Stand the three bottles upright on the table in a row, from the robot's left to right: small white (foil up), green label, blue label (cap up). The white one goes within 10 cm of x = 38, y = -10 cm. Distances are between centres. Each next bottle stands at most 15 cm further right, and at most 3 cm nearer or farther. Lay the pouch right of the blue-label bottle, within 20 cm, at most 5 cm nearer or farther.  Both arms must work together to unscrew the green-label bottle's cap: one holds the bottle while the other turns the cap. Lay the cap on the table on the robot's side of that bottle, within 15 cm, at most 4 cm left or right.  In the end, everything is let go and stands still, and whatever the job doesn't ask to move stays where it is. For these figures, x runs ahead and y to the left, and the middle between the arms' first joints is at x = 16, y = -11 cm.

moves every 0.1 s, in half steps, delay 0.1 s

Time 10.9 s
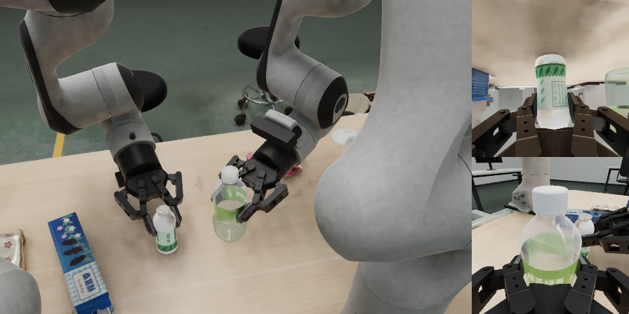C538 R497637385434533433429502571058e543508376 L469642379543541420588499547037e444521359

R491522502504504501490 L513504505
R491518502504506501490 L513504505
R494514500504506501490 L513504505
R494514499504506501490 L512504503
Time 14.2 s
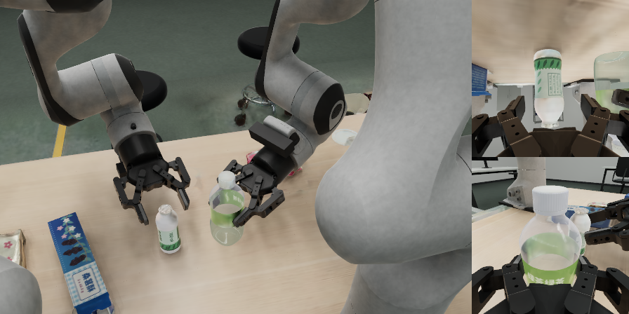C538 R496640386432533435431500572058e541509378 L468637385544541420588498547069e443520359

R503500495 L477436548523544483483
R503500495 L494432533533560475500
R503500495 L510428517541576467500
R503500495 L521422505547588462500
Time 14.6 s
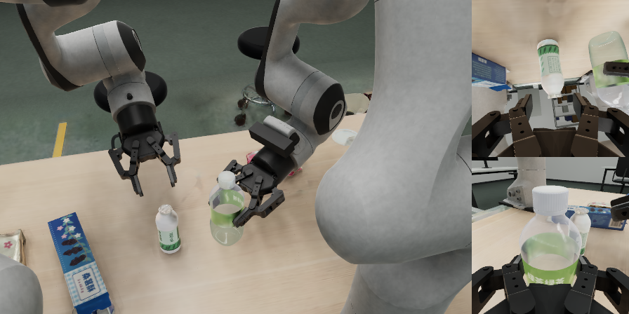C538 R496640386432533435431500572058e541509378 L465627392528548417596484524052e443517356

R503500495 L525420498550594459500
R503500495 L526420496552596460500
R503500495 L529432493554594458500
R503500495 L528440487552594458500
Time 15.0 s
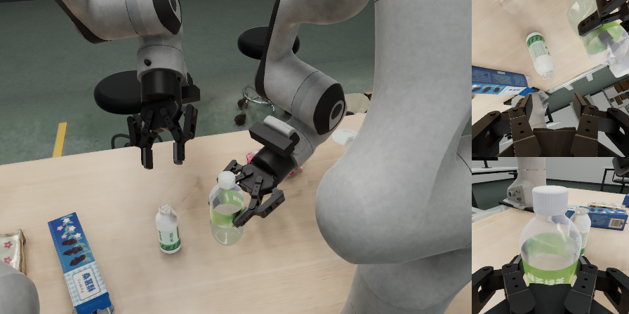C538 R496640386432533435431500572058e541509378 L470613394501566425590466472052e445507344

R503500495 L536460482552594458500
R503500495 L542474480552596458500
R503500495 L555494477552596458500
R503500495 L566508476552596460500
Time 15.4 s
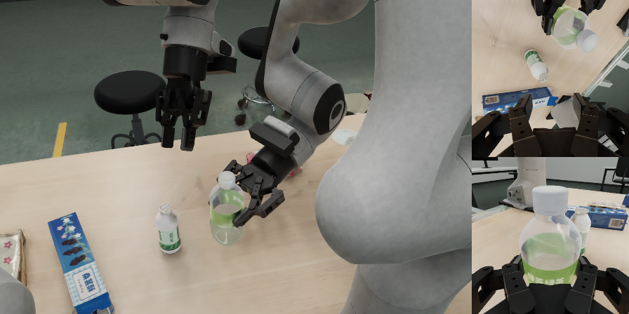C538 R496640386432533435431500572058e541509378 L478606393487585449557464426052e444498328

R503500495 L572518475552598460500
R503500495 L574520476551598461500
R503500495 L572520477549594463500
R503500495 L568518478548592465500
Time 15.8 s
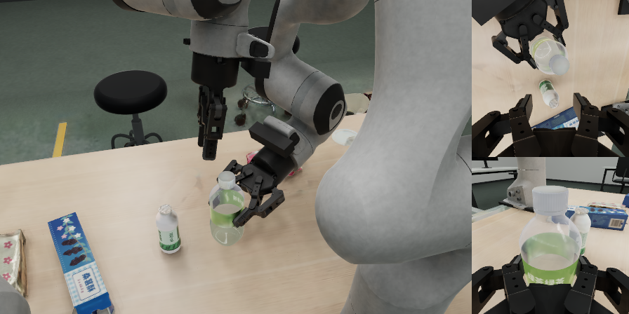C538 R496640385432533435431500572058e541509378 L492608391490597479509480402052e442493314

R503500495 L550514484538574473500
R503500495 L533510486530556479500
R503500495 L513506491518534488500
R503500495 L503504497510520494500
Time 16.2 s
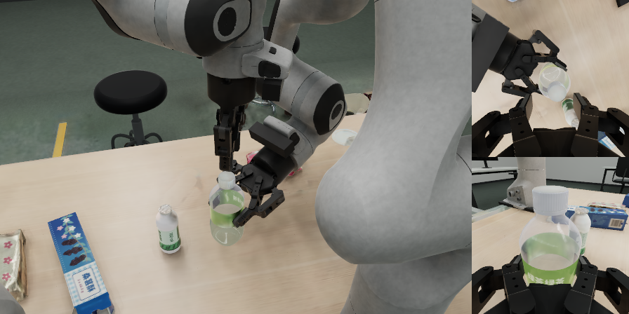C538 R496640385432533435431500572058e541509378 L499609389499600498477497403052e439491305

R503500495 L500502500505512497500
R503500497 L502502500502508499500
R503500497 L502504500502508499500
R503500497 L502504500502506499500
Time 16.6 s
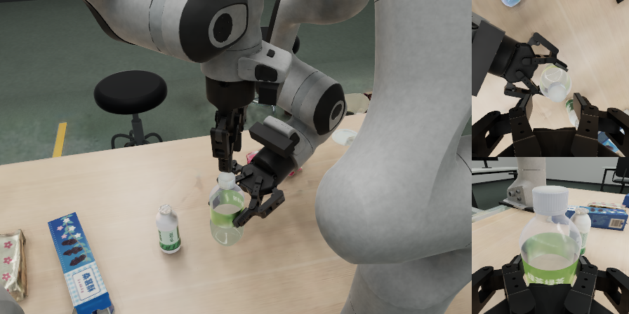C538 R496640385432533435431500572058e541509378 L499609389499600499474499403052e439491304

R503500497 L500504500
R503500497
R503500497
R503500497
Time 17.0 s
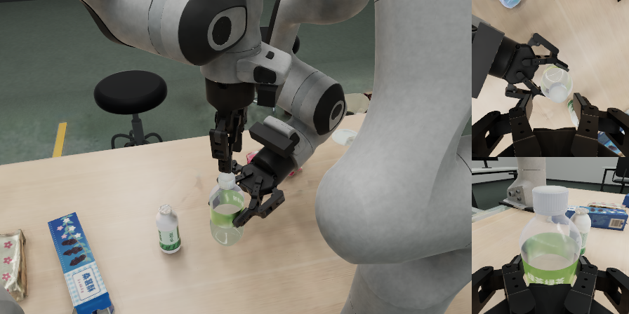C538 R496640385432533435431500572058e541509378 L499610389500600500473500404052e439491303

R503500497
R503500497
R503500497 L499504498
R503500497 L497512495
R503500497 L494528490
R503500497 L491544487
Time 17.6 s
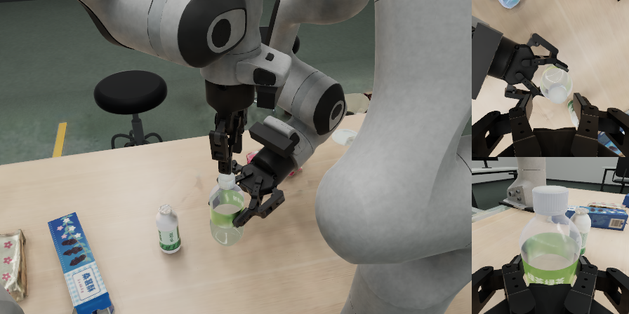C538 R496640385432533435431500572058e541509378 L499611388500600500472500404052e438491303

R503500497 L493550488
R503500497 L494554490
R503500497 L499546496
R503500497 L504538501
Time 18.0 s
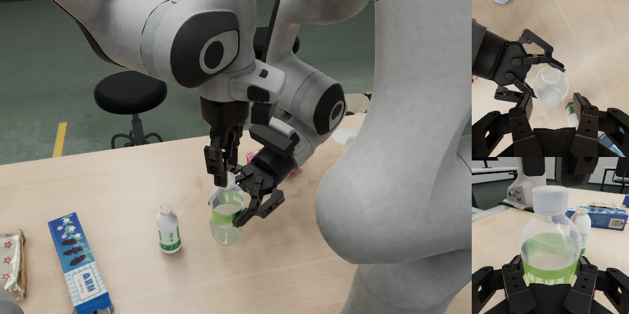C538 R496640385432533435431500572058e541509378 L497616386500600501472501404052e439491304

R503500497 L507530506
R503500497 L510522509
R503500497 L510518511
R503500497 L510518511
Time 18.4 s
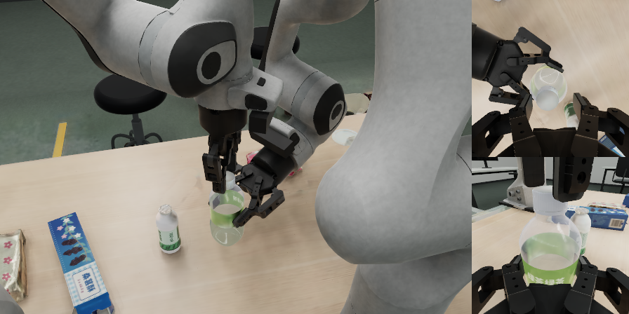C538 R496640385432533435431500572058e541509378 L497618385501600501472501404052e439491304

R503500497 L510516511498500501460
R503500497 L510516511498500501460
R503500497 L508516508498500501460
L507514506498500501465
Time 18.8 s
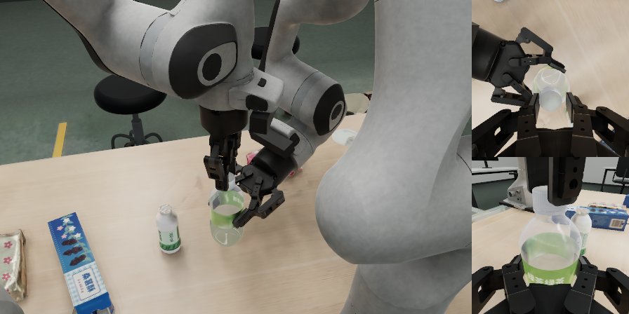C538 R496640385432533435431500572058e541509378 L497618386501600502472502404028e439491305

L504514501496498501472
L504514501496498501472
L504514501496498501472
L504514501
L504514501
L504514501
L504514501
L504514501
L504514501
L504514501
L504514501
L504514501496488501490
L504514501496476501490
L504514501496438501490
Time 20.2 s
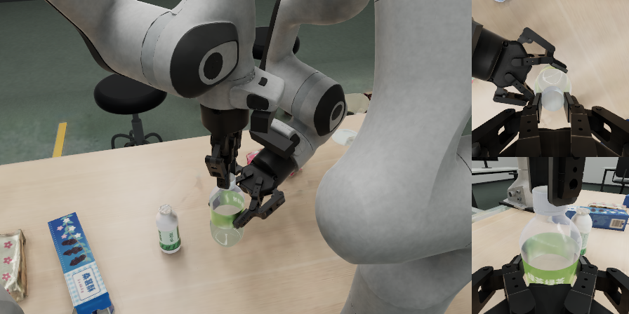C538 R496640385432533435431500572058e541509378 L497618387501600502474502403027e439491305

L504514501496404501490
L502514500496374501490
L502512500496358501490
L502512500496350501490
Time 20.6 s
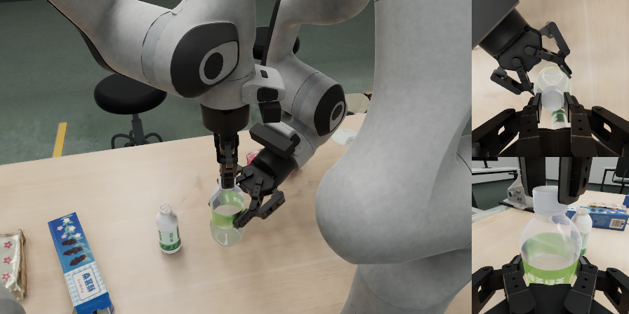C538 R496640385432533435431500572058e541509378 L497618387501600502528501404027e440491305

L502512500496346499490
L502510500496346499490
L502508500496344499490
L502504500496344499490
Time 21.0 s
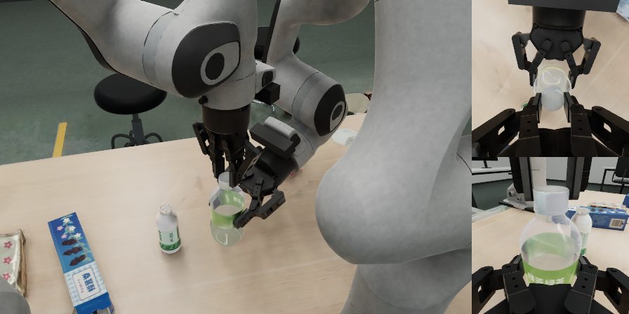C538 R496640385432533435431500573058e541509378 L497618387500600502587501451027e440491305

L502506500497342497490
L500500498497366497490
L500494498497392497490
L500482498497432497490
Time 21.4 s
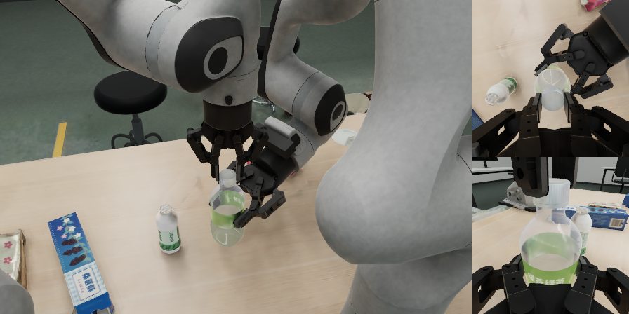C538 R496640385431533435431500573058e541509378 L498617387499600502598501518027e440491304

L500468498497462497490
L500462498497480497490
L500460498497486497490
L500464498499488496490
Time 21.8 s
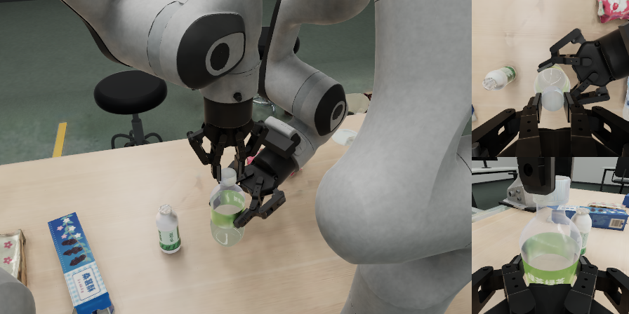C538 R496640385431533435431500573058e541509378 L498615387498600500595502530027e440491304

L500468498499490496490
L500470498501490496490
L500472498501492496490
L500472498501492496490
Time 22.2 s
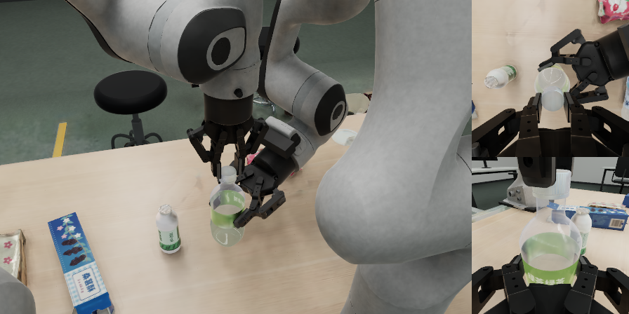C538 R496640385431533435431500573058e541509378 L498615387498600500595502531027e440491303

L500472498499492496490
L499476498501492496490
L495484495
L494494492
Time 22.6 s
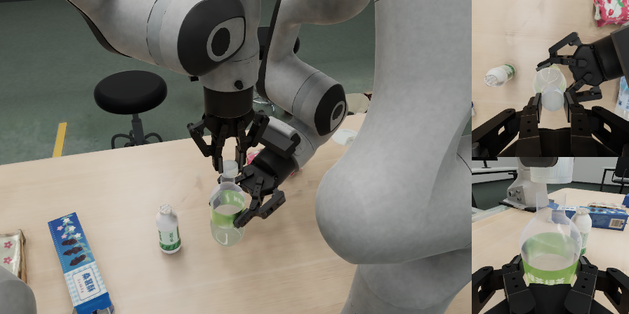C538 R496640385431533435431500573058e541509378 L498611388500600501594499534027e440491302

L494504490
L496508493
L495510495
L497508497
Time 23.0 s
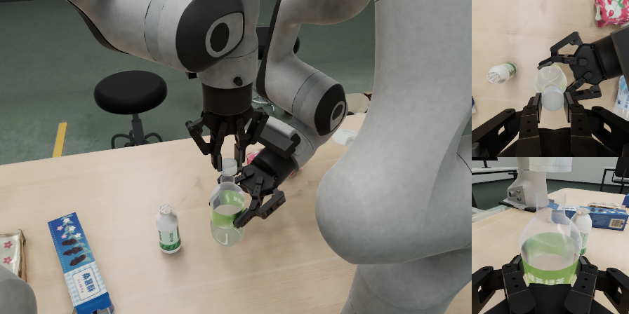C538 R496640385431533435431500573058e541509378 L498611386500600500594500535027e439491300

L500504500
hold
L503500505
L503500505
L503500503
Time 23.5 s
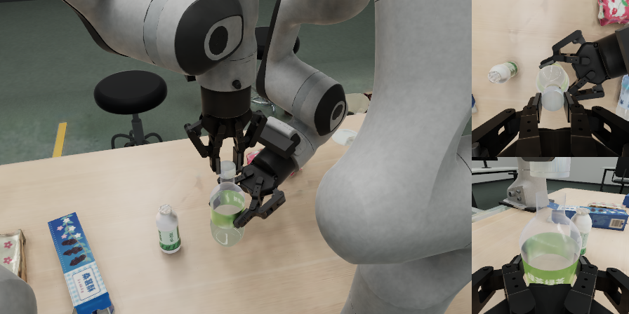C538 R496640385431533435431500573058e541509378 L497611386500600500594500535027e439491300

hold
hold
hold
R500500498500498498527 L501502490498504500490
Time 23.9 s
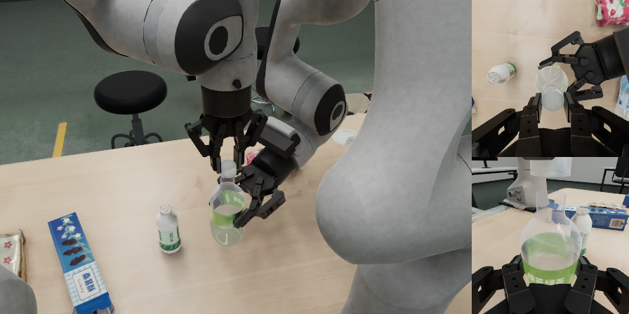C538 R496640385431533435431500573058e541509378 L498611387500600501594500535027e439491300

R500500498500498498527 L501500480498506500490
R500500498500498498527 L502500451498512500490
R500500500500498498522 L503500424500520500490
R508490508500498500508 L502508403500526500490
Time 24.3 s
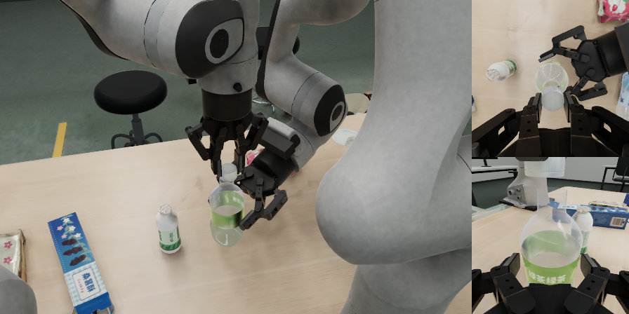C538 R496641385432534435431500572085e541509378 L498612383500600499595500533027e439490298

R516482519 L500518395502528500490
R536468538 L501540401502530499490
R554454555 L500560409502530499490
R570434565506496501500 L501578422502528499490
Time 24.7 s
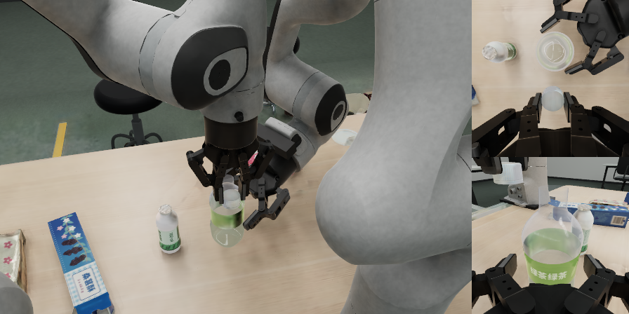C538 R499640387433535435430500572085e542509377 L499617368500600500598500521027e437490292

R578418567512494501500 L505590431500526500490
R595408541534482503500 L508596444498522500490
R606402515557472504500 L514604454496518499490
R627420487575462507500 L517604467494512499490
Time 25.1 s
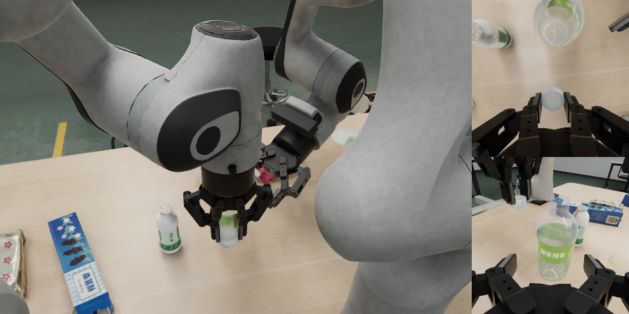C538 R512633395437543435425490566085e547504370 L498629359500600503599500513027e439491294

R642442468587460506500 L519604476494510500490
R654462455591460507500 L518594488494506500490
R658474447593460509500 L516584496496504501490
R658480446593460509500 L514572502496504501490
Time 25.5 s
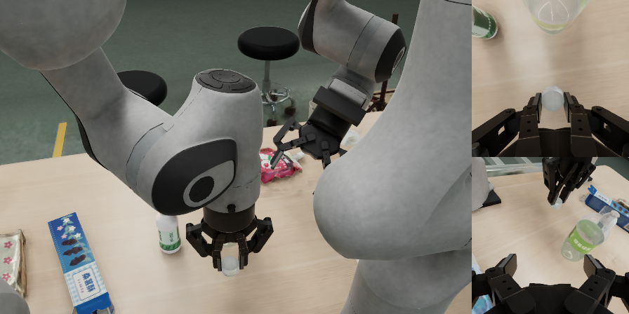C538 R534628392449568447414464536085e555494349 L499641356501600502599499510027e445492304

R656482447593460509500 L512562503496504501490
R638502453591462509500 L514550503
R621522461591462509500 L513542507
R582532469571470506500 L512534509
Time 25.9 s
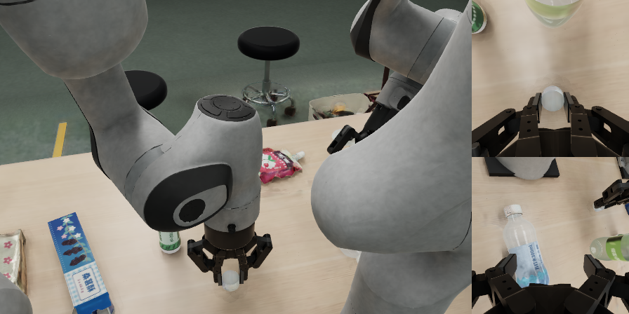C538 R557630387454585473413451497085e561491326 L499648355501600501600499510027e448493313

R550532476551478503500 L512528511
R520518485527488501500 L512522509
R510506494513492499500 L513518507
R506496500505496497500 L513516507
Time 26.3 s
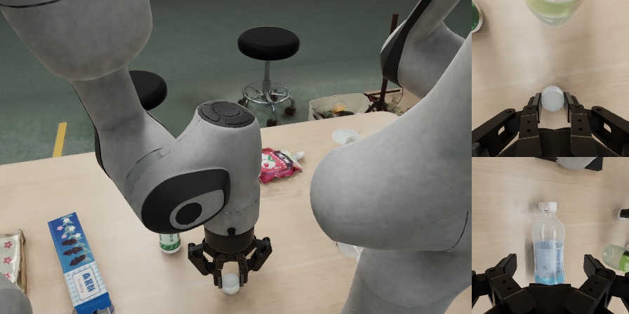C538 R563635384454588487415452479085e563491317 L499649355501600501599499510027e449494316

R505492503 L513516507
R506492501 L513516507
R504492501 L511516505
R504492501 L510512502
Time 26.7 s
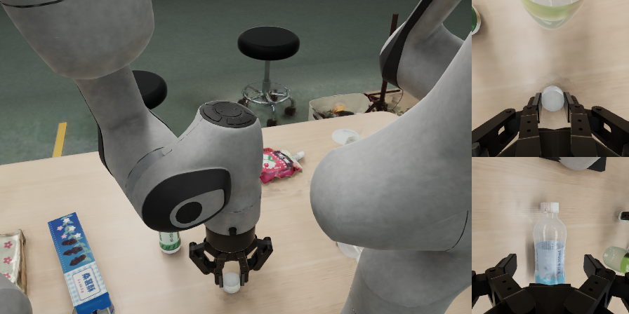C538 R563635384454588487415453478085e563491317 L500650356500600501600499509027e450495318

R502492500 L506508500
R502494500 L504502499
R500496498
R499498496 L498494500
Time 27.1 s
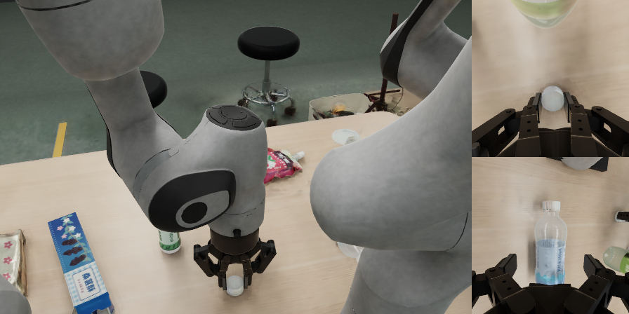C538 R564634385455589488414454477085e563491316 L501652356500600499600500508027e451496320

R498500493 L496494499
R497500495 L496494501
R497500497 L496494501
L496494501
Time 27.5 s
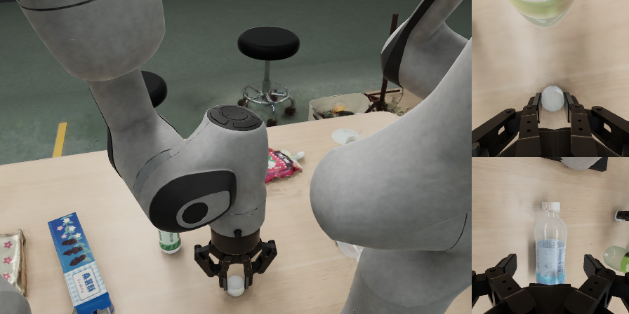C538 R563634384455589488414454478085e563492315 L501652356500600499600500509027e451496320

L496494499
L496494499
L496494499
L496494499
L496494499
L494496499
L495496497
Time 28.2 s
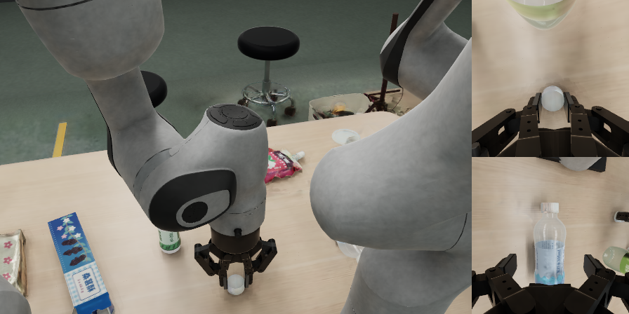C538 R563634384455588488414453478085e563492315 L501652357501600500600499509027e451496320

L495498497
hold
hold
hold
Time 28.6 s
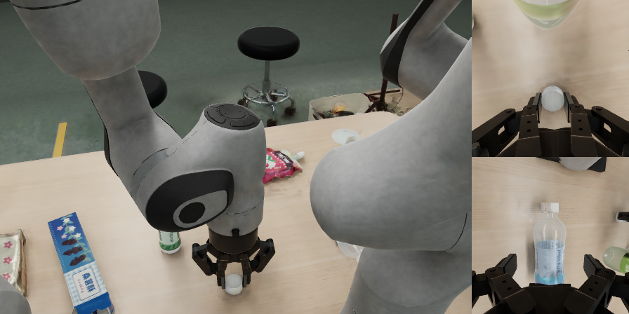C538 R563634384455588488414453478085e563492315 L500651356500600500600500508027e450495319

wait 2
R498506501 L502502500
R494512500 L502504500
R484532498 L502506500
R474552496 L502508500
R467570492 L502508500
R467588485 L502510500
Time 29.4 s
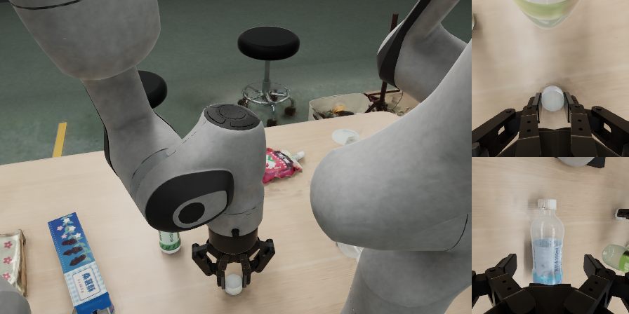C538 R560636385454588490415453478085e563491318 L501651356500600500600500509027e450495319

R478590482 L502510500498500500524
R488588481493496496500 L501510502498500500524
R501576482493496494500 L501494502498500500524
R508566484494496492500 L501480502498500500516
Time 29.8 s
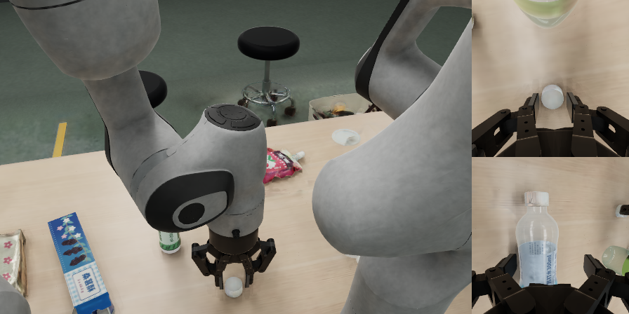C538 R553644383451587490416450478085e563491329 L501651356500600501600500508049e450495318

R517550492496498493500 L500442502
R519536497498498493500 L496406501
R521528499498498493500 L483366504
R521524499498498493500 L472340505504504501500
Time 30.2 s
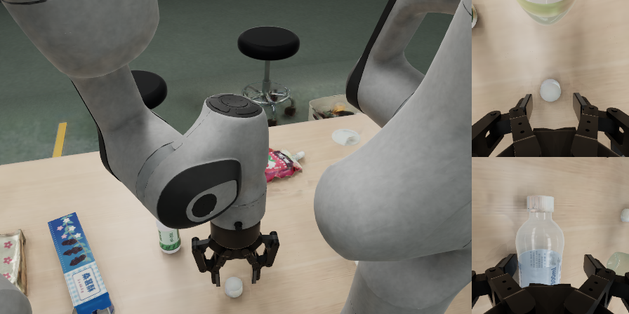C538 R552648382452587489416451478085e562491336 L501644355500600497599500510051e446493308

R521522499498498493500 L449336506506504500500
R519524499498498493500 L433342504506504500500
R517522496498498493460 L404372504505504497500
R514520493497498495460 L383398507
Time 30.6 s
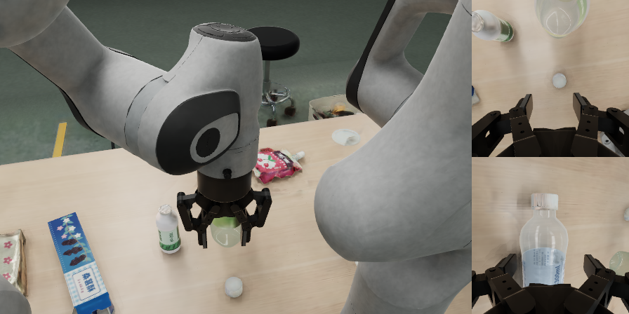C538 R554649383453588490415452478084e562491338 L493621358497600500599503510051e435492283

R510516492495498497460 L361430512500504494500
R506508493496500499460 L347448517500504494500
R503502497498500500460 L335460524
R503500495498500500460 L330462529
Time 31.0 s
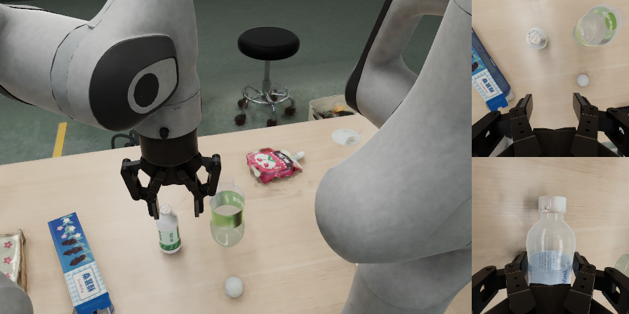C538 R555650383454588489415453478055e561492341 L473611361500600499599500510051e426497265

R503490495498500500460 L329460531
R503478495 L332458529
R499454496492502498490 L332458529
R493428496486504498490 L334458528
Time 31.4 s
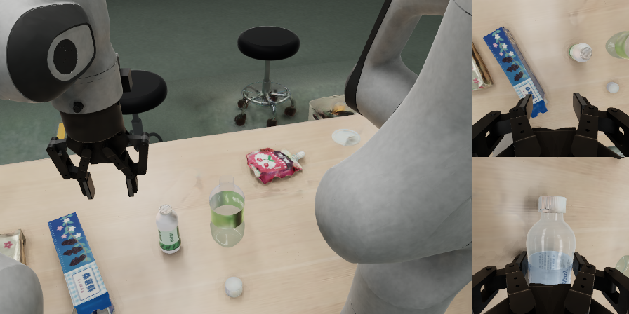C538 R556650382456589485414454477055e561492339 L448606366500600500599500510051e426501256

R469416507467512500490 L347460527
R450408518453516498490 L359460526
R438416525433516495490 L400466520
R439428528416514489490 L433476514
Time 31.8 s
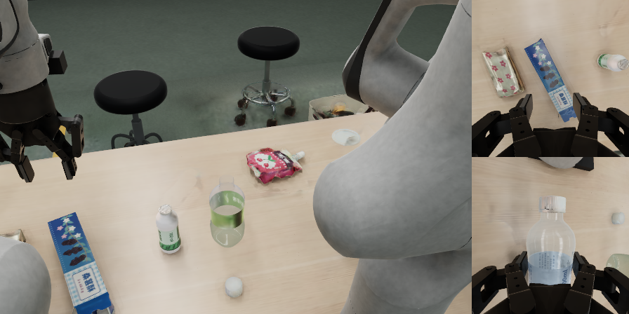C538 R550641383454583468414450494055e560492339 L427601369500600502599499511051e430503253

R444444525405512486490 L465486510496504501500
R453462523397510482490 L482494506496506501500
R457474524393510483490 L486498505496506501500
R456476528392512485490 L488498505496506501500
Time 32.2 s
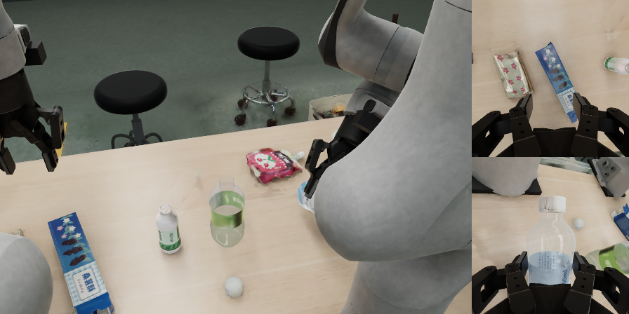C538 R540631385454563437412458522055e554497355 L424599370500600502599499511051e431503253

R451472531392514485490 L488498505496506501500
R450464535392514487490 L488498505496506501500
R454462536402512487490e489620642 L488498505496504501500
R458462535410512489490e502614614 L489500503
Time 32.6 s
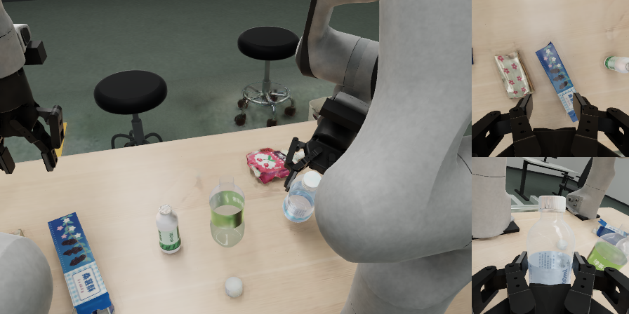C538 R530630388452525416413481545055e547512381 L423599370500600502600500509051e431502254

R474478530432508491490 L493502504
R489488528450508493490 L495502503
R502496523470504496490
R508496518482504497490
